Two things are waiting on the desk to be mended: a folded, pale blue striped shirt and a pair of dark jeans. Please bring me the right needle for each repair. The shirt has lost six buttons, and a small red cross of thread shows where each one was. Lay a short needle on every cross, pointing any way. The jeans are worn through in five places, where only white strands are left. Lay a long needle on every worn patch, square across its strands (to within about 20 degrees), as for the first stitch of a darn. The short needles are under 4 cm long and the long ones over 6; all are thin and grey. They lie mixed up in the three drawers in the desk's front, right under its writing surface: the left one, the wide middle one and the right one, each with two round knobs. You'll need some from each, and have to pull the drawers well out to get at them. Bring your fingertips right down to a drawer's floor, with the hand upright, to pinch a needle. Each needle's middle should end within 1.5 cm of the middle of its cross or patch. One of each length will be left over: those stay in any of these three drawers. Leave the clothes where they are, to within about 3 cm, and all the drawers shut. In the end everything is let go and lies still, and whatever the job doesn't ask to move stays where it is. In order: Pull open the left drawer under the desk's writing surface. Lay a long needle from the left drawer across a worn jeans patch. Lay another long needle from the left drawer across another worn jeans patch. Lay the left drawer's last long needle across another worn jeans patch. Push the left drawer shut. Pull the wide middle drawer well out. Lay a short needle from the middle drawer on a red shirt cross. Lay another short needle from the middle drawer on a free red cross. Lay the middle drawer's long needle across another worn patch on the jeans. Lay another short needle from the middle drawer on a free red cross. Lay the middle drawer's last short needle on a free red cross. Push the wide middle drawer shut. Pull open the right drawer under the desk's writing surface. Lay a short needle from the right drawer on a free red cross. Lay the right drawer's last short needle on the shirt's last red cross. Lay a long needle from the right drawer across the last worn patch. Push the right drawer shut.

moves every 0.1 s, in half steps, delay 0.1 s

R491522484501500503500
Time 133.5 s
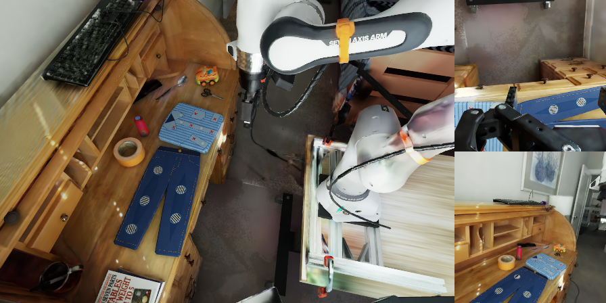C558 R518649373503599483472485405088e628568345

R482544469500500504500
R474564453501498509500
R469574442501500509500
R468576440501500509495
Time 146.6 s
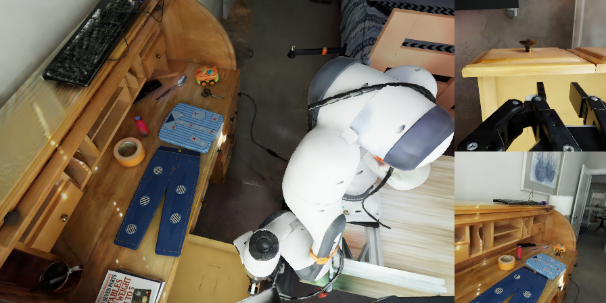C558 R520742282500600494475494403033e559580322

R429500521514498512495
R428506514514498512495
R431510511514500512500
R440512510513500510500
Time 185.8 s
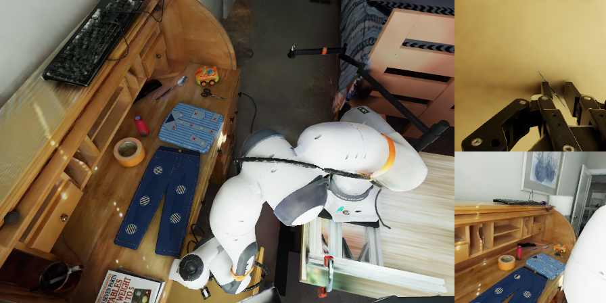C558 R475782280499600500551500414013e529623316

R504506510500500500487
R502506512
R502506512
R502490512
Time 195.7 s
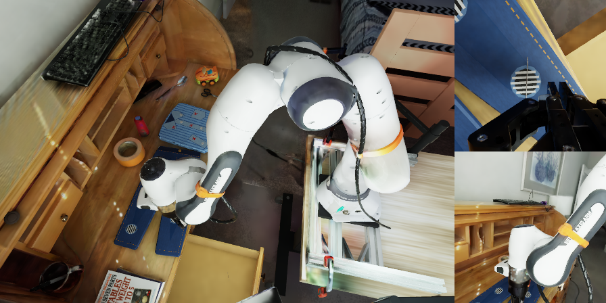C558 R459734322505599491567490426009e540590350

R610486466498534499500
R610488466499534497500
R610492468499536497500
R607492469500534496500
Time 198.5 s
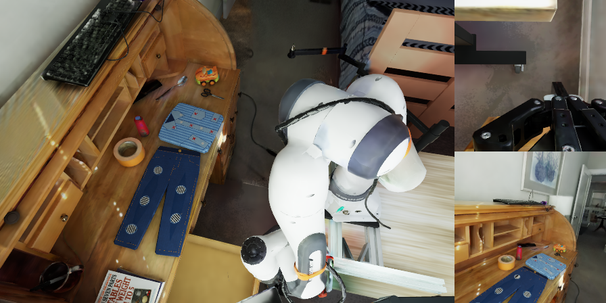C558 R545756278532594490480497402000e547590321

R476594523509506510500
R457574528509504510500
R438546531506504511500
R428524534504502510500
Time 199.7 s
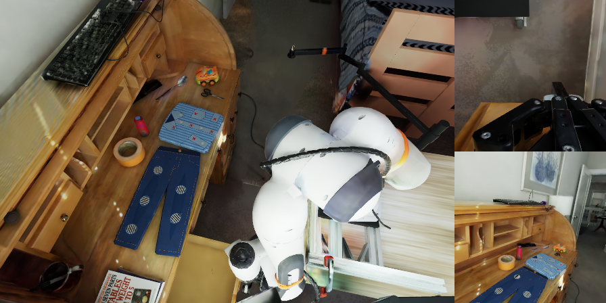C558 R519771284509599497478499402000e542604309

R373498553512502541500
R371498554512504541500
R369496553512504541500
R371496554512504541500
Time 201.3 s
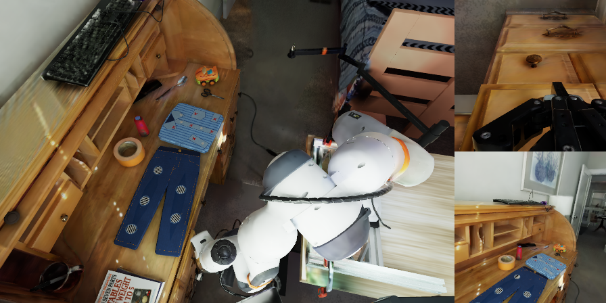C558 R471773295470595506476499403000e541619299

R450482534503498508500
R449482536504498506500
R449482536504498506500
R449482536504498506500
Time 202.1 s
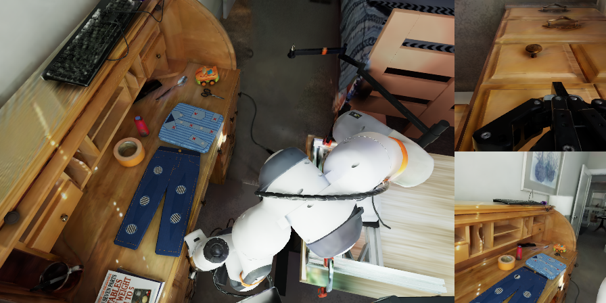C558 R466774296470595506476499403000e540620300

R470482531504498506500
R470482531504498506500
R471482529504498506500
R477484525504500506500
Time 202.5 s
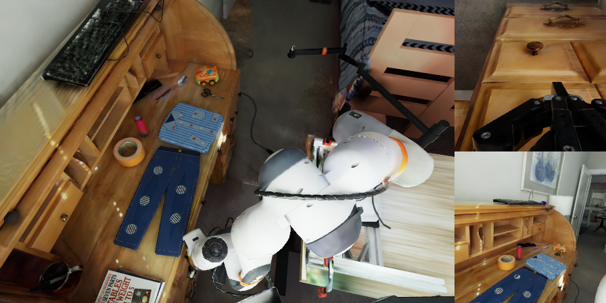C558 R466773297470595507477499403000e539620301

R475484525501500507500
R475484525501500507500
R475484525501500507500
R475484525501502507500
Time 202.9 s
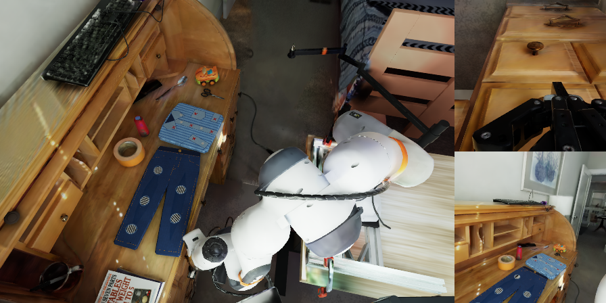C558 R466773297470595507478500403000e539620301

R475484525501502507500
R475484525501502507500
R475484525501502507500
R475484525501502507500
R475484525501502507500
R503478519501502507500
R532472511501502507500
R552442525497500503500
R569412536492498499500
R579384555483498493500
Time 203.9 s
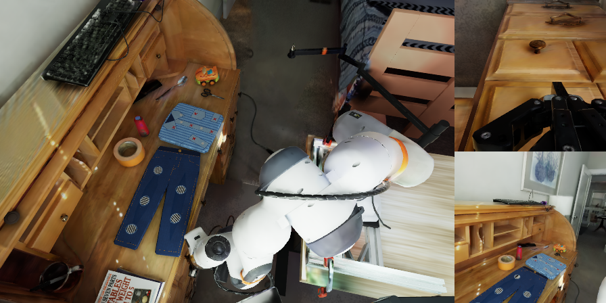C558 R467771300468594507478499402000e539616304

R583366568477496487500
R572388552481496488514
R565404558484496491500
R568424555490496492500
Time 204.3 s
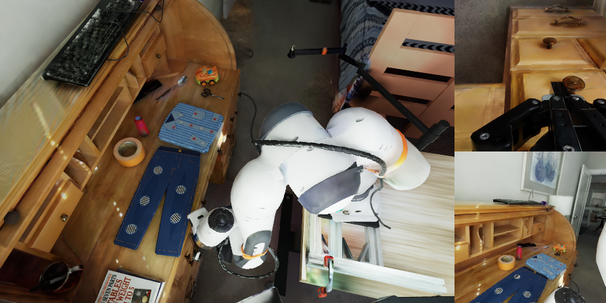C558 R471758309471596500478493403008e538604318

R569452532492496493491
R567468542496496494495
R563478553500498496500
R560482565
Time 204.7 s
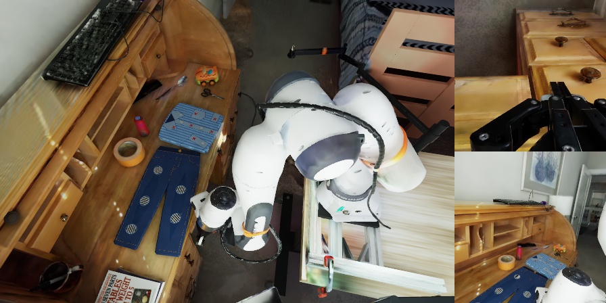C558 R475753320473596497478491403009e538596330

R557482574503498499506
R555482578503498499506
R553482577
R552482579503498499506
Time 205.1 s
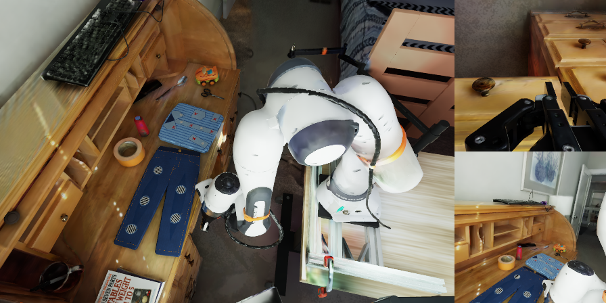C558 R479753334474597500478494403015e538594337

R552482581504500501506
R551482578
R550482574504498501506
R550484574503498499506
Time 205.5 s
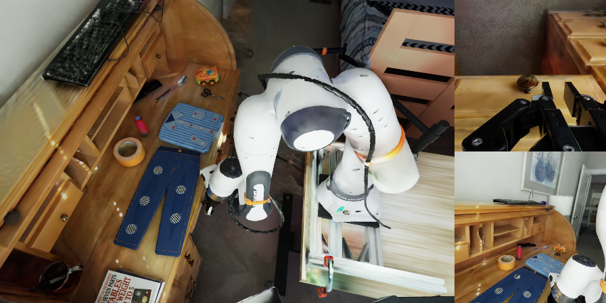C558 R482753349474597503477497403023e537594344

R548482573504498500500
R546482574504500501506
R546482574504500501506
R545482570
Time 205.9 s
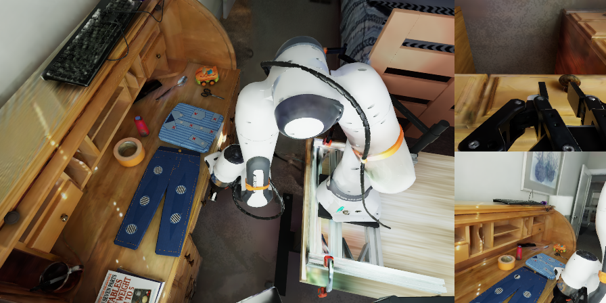C558 R485753364475596506476500403034e538593352

R545484570502498501506
R543484571502500501506
R542484568504500501500
R540484568504500501506
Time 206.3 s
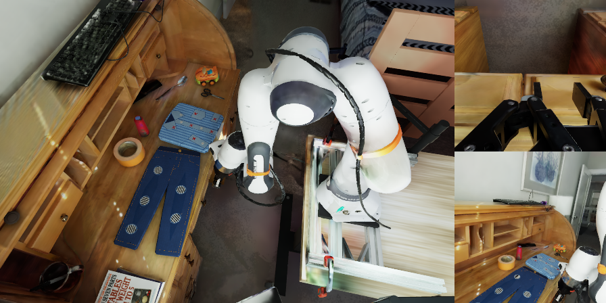C558 R489752379475596509475503403040e539593359

R539484565502498501506
R538486562501498503500
R533486567501500503506
R530486570503500503506
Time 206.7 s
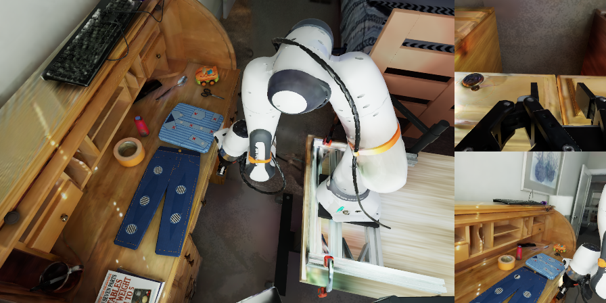C558 R493752392476596512475506403048e540593367

R525488568
R521490566503498503500
R521494566
R515496538
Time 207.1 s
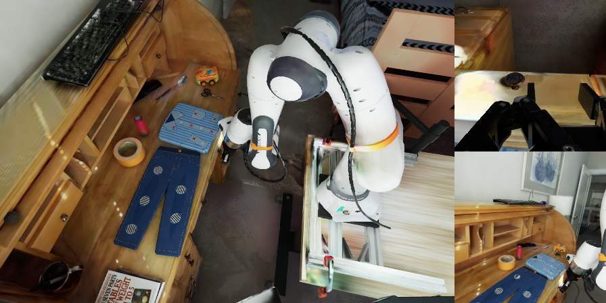C558 R496751405475596515474508404053e543593373

R510510530499498504507
R503520520496498505507
R497528518493498506500
R496526505493498506500
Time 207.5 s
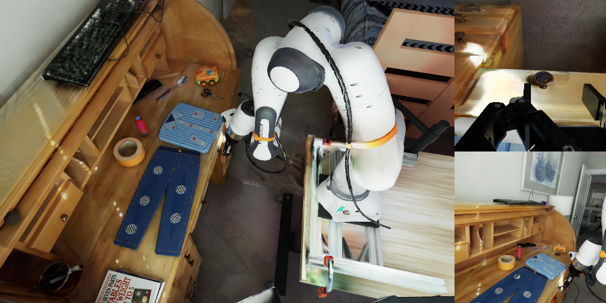C558 R498751415474595516474509404060e545595380

R491528496493496508500
R486528488492496510500
R481528482489494511500
R482528480490496509500
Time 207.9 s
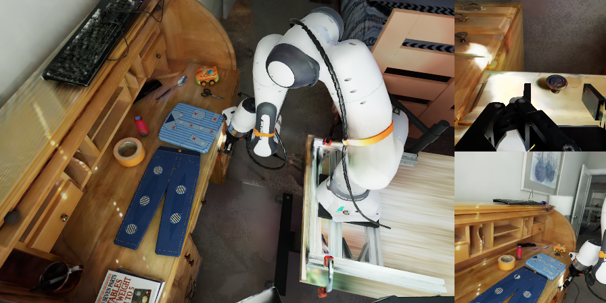C558 R498755419473595513475506403060e546598387

R483524483492496510500
R484522481492498510500
R481520477492496510500
R482520476492496510500
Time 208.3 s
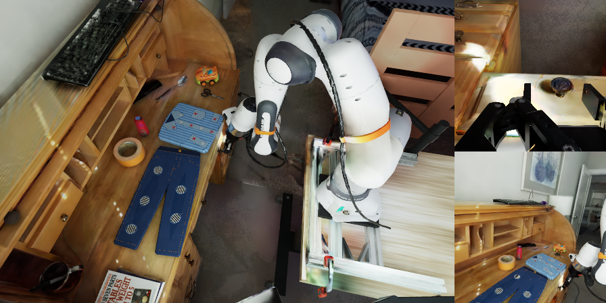C558 R497758421471595511476504403060e547601391

R484514474492498510500
R487508473493498508500e509512521
R488504471495498507500
R488500470495498507500
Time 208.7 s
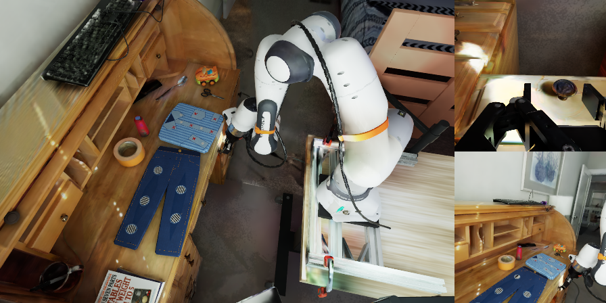C558 R497760421469595510476502403060e548604394

R488500470496498505500
R489500468496498505500
R493500474
R498500482
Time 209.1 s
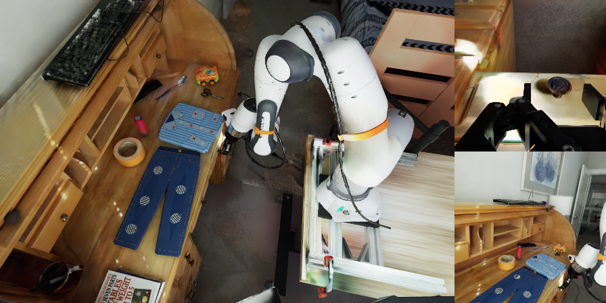C558 R495760419468594508477501403060e548604395

R504498491
R506498496
R505496498
R504496500
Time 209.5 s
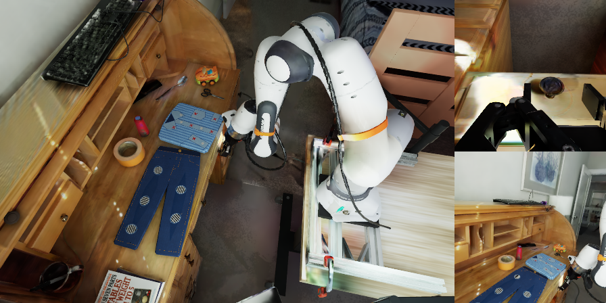C558 R495760418467594507477500403060e548605395

R502496501
R500496500
R500496500
R500496500
R500496500
R500496500
R500496500
R500496500
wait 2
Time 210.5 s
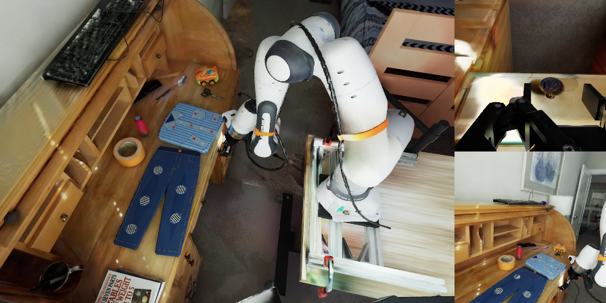C558 R495760418467594508477500403060e548604395

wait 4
R496514500
R490528503
R486540503
R481552505
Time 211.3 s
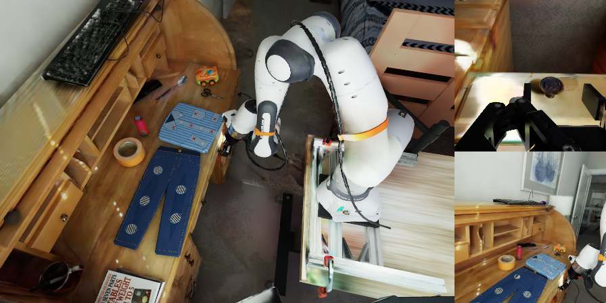C558 R495760418467594508477500403060e548605395

R478556506500500500490
R475556507500500500490
R480546507500500500494
R483536506
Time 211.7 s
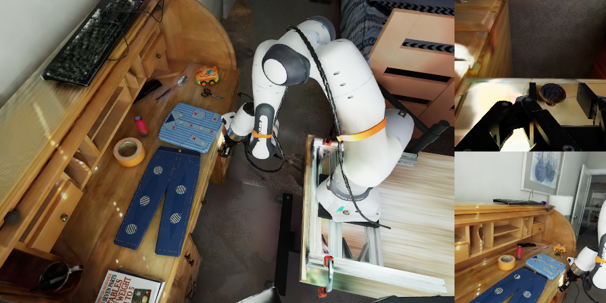C558 R494764417468594507477500403049e546608396

R484528507501500503460
R485524505501500503460
R485522505501500503460
R485520505501500503460
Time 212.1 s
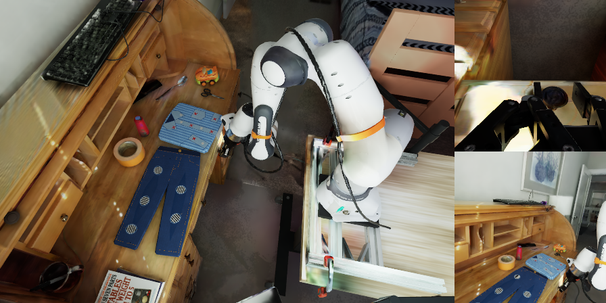C558 R494766418468594507476500403031e545609396

R487520501501498503469
R487520501501498503469
R487520501501498503469
R487520501
R487520501
R487520501
R487520501
R498520499
R510520497
R533520492500498496490
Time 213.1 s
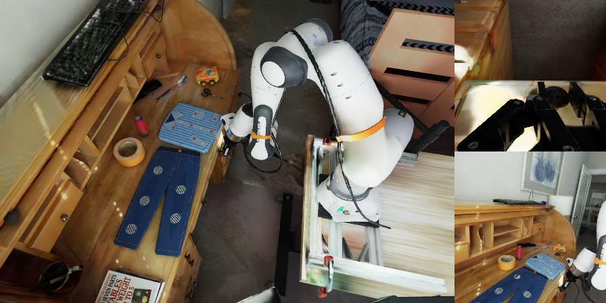C558 R494766418467594508476500403031e545610396

R558520484497498490490
R586520478497498481490
R614520472493498474490
R636520466492498467490
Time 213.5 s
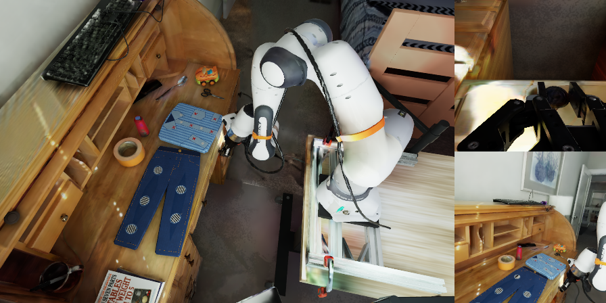C558 R496766417468594507476500403031e545609396

R650520463490498460490
R660520460489498457490
R663520459488500454490
R664520460488500454490
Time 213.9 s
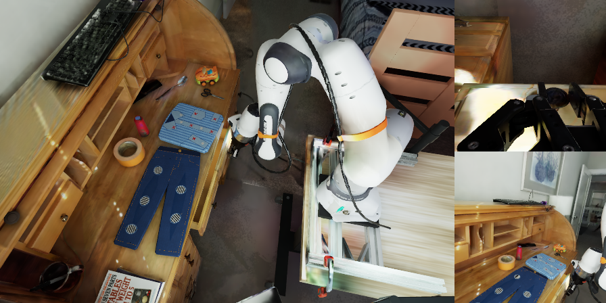C558 R509766414478598505477500403031e548604395

R664520460488500454490
R663520459488498454490
R663520459488498454490
R663520459489498457490
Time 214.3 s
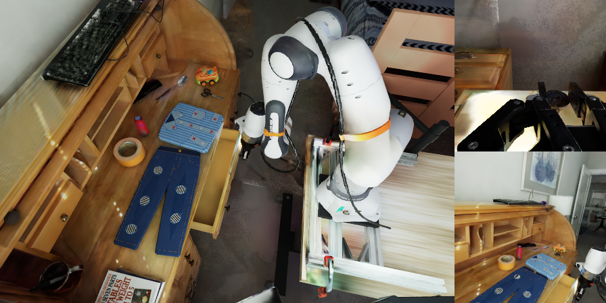C558 R523765411493600502477500403031e550600393

R663520459490500460490
R660520460490500466490
R660520460491500468490
R658520460491500473490
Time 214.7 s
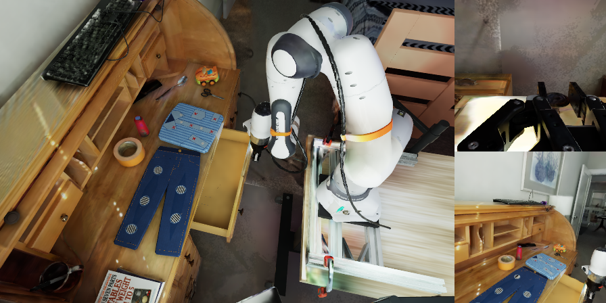C558 R538765408503600500476500403031e551597392

R656520461493500475490
R650520463493500480490
R641520464494498483490
R610514473497498492477
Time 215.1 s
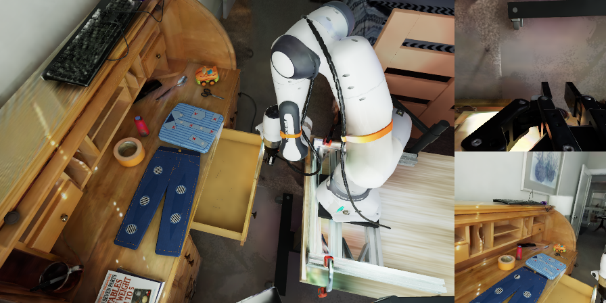C558 R557767403513599497476500403014e550598392

R580506478499498497485
R565500478500498500492
R500500500
R500500500
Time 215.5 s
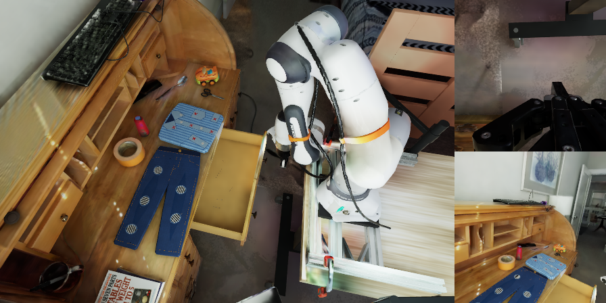C558 R567768401514599497476500403000e548602393

R492500503
hold
R503498497
R503498497
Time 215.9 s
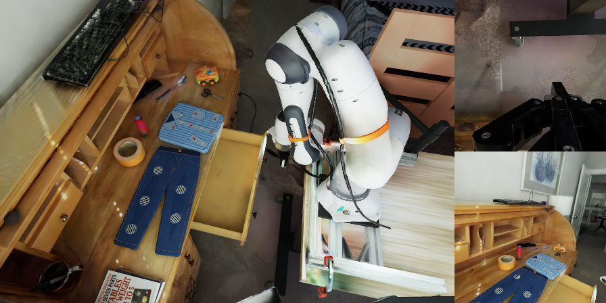C558 R566769402514599497477500403000e548602393

R476470501499502502535
R450442506499502504535
R426426513500504504540
R412416516500506504540
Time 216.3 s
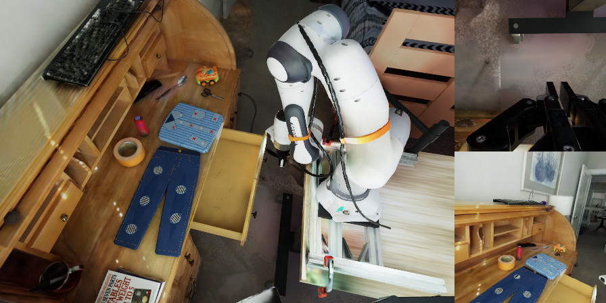C558 R561766402512599497478500402021e551598392

R426430518501506503539
R449450514500506500530
R470472510500506500521
R481486505498506499512
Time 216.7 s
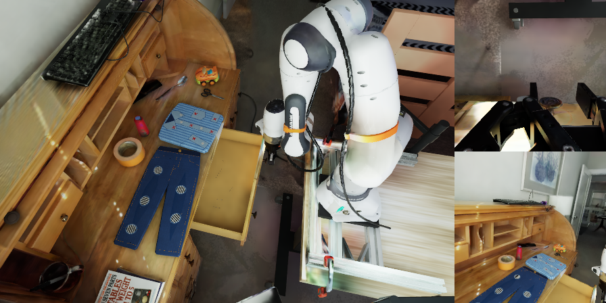C558 R550758405510599498478500402057e557589389

R485494505
R485494505
R484494507
R485494505
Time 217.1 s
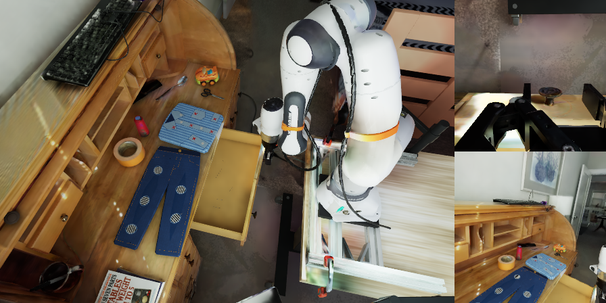C558 R548758405509600497478499402060e559589390

R492494503
R497494503
R501494503500504496500
R502494501500506496500
